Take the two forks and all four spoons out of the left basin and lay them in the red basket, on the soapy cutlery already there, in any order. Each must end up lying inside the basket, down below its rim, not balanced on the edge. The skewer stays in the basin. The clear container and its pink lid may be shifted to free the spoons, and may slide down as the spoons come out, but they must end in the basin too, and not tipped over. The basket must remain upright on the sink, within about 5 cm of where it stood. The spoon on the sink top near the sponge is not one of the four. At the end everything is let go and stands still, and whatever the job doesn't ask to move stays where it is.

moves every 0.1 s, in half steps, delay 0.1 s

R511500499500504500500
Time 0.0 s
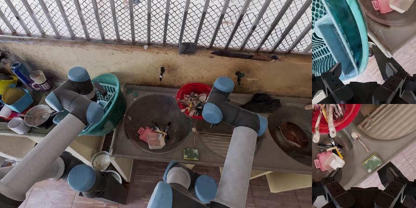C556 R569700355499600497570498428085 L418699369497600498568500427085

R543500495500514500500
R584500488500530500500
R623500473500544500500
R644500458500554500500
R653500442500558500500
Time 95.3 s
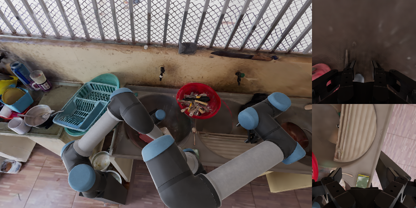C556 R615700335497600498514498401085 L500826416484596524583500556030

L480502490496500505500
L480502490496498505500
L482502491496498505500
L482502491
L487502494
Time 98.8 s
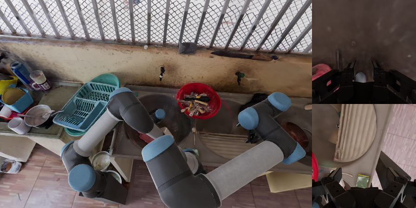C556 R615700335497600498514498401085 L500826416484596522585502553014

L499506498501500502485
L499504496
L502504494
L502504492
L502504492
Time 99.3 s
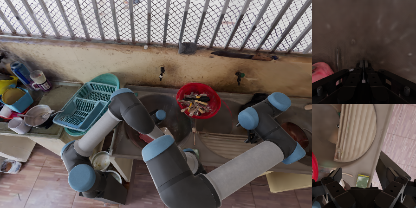C556 R615700335497600498514498401085 L501827415483596523585502553001

L505504495501500498499
L509504498501500496499
L510504501502500494499
L512502501502502494499
L510502501
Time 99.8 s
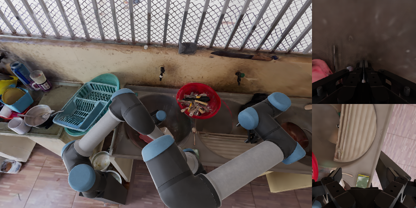C556 R615700335497600498514498401085 L503828414486596524585499553001

L511502499502502494499
L508502500
L508502500502500494499
L506502500
L506500500501500496499
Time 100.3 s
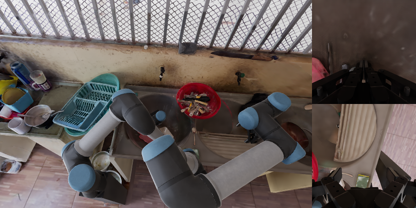C556 R615700335497600498514498401085 L505828415490596525585495552001

L506500500499500496499
L506500502
L504500501501502496499
hold
L495498503499500498499
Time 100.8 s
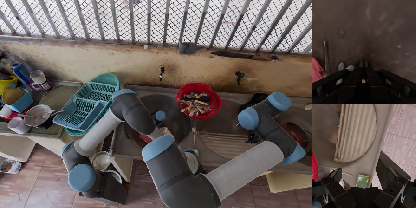C556 R615700335497600498514498401085 L507828415493597525585493552001

L493496504494500500499
L491494504492500500499
L492490506490500497499
L495490505495498496529
L498492506499500498529
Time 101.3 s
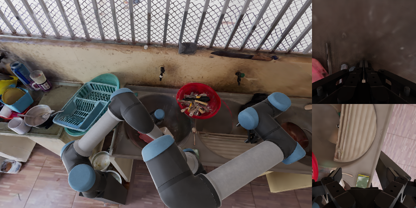C556 R615700335497600498514498401085 L505827415494598519585495553001

L501494504502500499529
L499494504500500500516
L499494502
L499496502
L501496502
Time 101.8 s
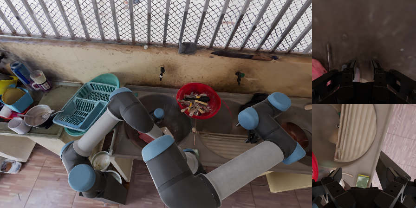C556 R615700335497600498514498401085 L505827415494598519585495553030

hold
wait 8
L496498505505504504500
L494496509511508507500
L494496507509508506500
L493498502506512510500
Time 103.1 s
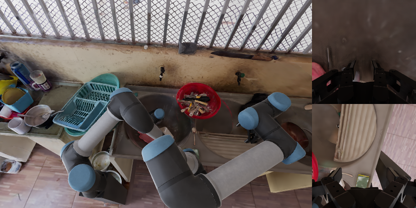C556 R615700335497600498514498401085 L504826417491597524587495549030

L492500500503516511500
L492502500503516511500
L495504496501516511500
L495504495499516510500
L495506495499516510500
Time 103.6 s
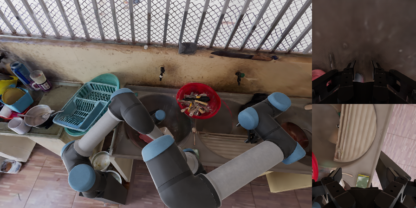C556 R615700335497600498514498401085 L502826417487595527592502539030

L496506493498512506500
L498506491498510506500
L499508489499510504500
L500506492499510504500
L500506492499506502500
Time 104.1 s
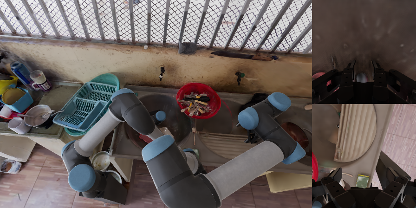C556 R615700335497600498514498401085 L502826416485595527595506531030

L500506492
L502506492
L502508492
L500508492
L500508492498500501500
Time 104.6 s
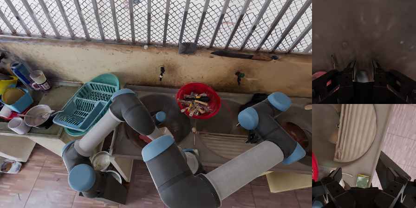C556 R615700335497600498514498401085 L502827415485595527595506530030

L501508490496500501500
L502506492
L502506492
L502504494498500499500
L502504494
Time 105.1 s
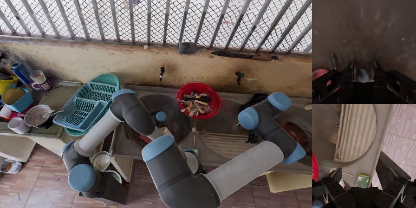C556 R615700335497600498514498401085 L502827414485596526595507530030

L499504496
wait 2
L504502499499502498500
L509502498
L513502499498498493500
L510504501496494491500
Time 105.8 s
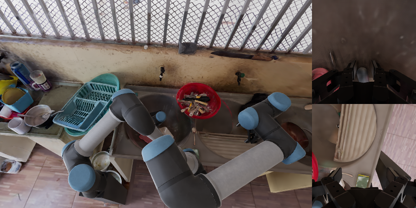C556 R615700335497600498514498401085 L503827413487596525595505530030

L508504500496496493500
L506504502498496493500
L508504502499496496500
L510504503500496494500
L508504502499498496500
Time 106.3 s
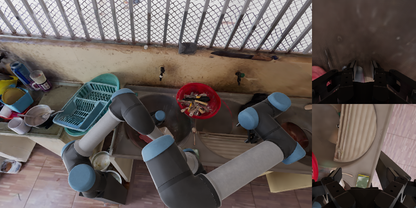C556 R615700335497600498514498401085 L505827414492597523594500533030

L506502502500498494500
L504504501499496496500
L504504501499496496500
L504504501497496495500
hold
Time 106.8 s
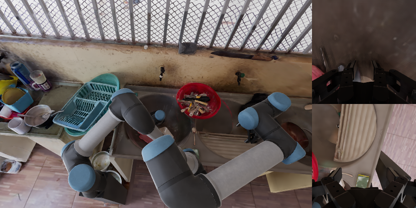C556 R615700335497600498514498401085 L507827414495597522594497535030

L502504501499498498500
L502502501501498498500
L499502502499496498500
L498502499496494499500
L494502500494494498500
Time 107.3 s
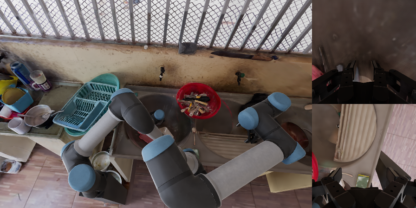C556 R615700335497600498514498401085 L507827414496598521593496538030

L494500498494494498500
L496498501494494498500
L496496499494494498500
L498496501
hold
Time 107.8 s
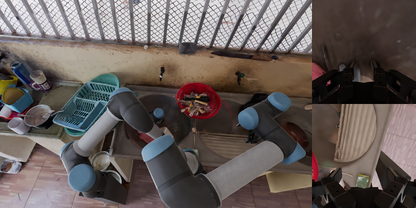C556 R615700335497600498514498401085 L506828414496599516591497541030

hold
hold
L502494501498498499500
L502490501494498498500
L503482497486496496500
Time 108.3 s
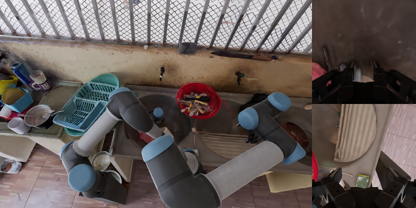C556 R615700335497600498514498401085 L506827414496599515591497542030

L502476492483496495500
L504476486477496494500
L505480483477496492500
L507484483479496492500
L507488483485496496500
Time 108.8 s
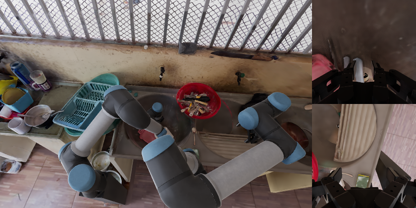C556 R615700335497600498514498401085 L506823410501600498589500546030

L506490487486496496500
L505492489490498497500
L505492491491498495500
L505492491492498498500
L505492491492498498500
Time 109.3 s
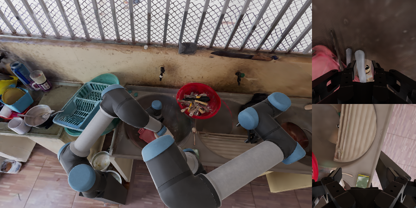C556 R615700335497600498514498401085 L507822407503599489588502547030

L506492493494498498500
L505494495495498496500
L505494495495498496500
L503494497
L503494497496500499500
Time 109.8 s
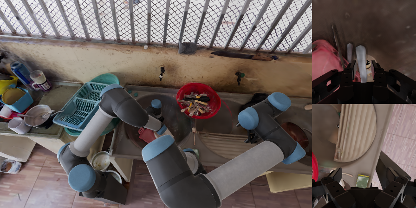C556 R615700335497600498514498401085 L507821405505599485587503548030

L503494497496500499500
L503496497
L503496497496500499500
L503496497496500499500
L503494497494498498500
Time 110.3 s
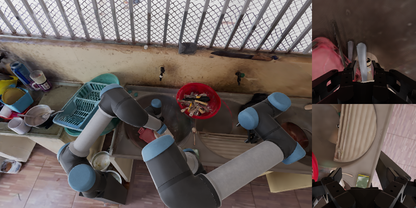C556 R615700335497600498514498401085 L508820404505598481587505548030

L503496497
L503496497497498497500
L503496497497500497500
L502494494
L502494494496500499500
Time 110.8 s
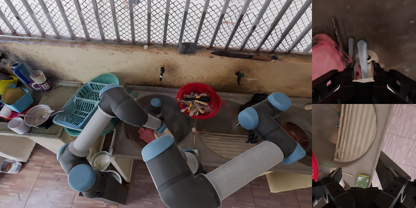C556 R615700335497600498514498401085 L508819403507597478587505549030

L501496496
hold
hold
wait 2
L499506504505496504500
L498514508511494507500
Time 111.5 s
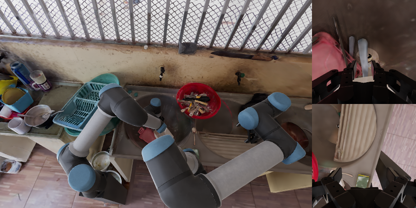C556 R615700335497600498514498401085 L508819403507597478587505550030

L498512506509494506500
L497514503509496506500
L496516501509496506500
L496518501511496507500
L496518501511496507500
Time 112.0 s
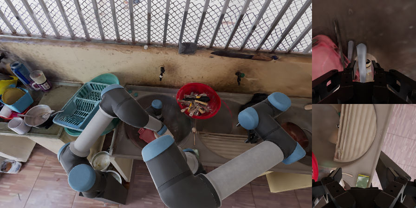C556 R615700335497600498514498401085 L508821405503599487584505554030

L496518501510496509500
L494520500510496509500
L495516496507496506500
L497514497
L497514497
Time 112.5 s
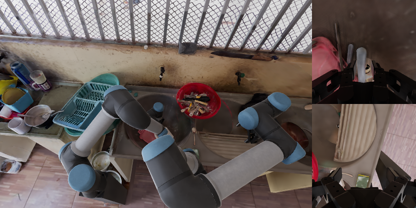C556 R615700335497600498514498401085 L507823406499600494582505557030

L497516497501500502500
L497514497
L497514497
L497512497
L497512497
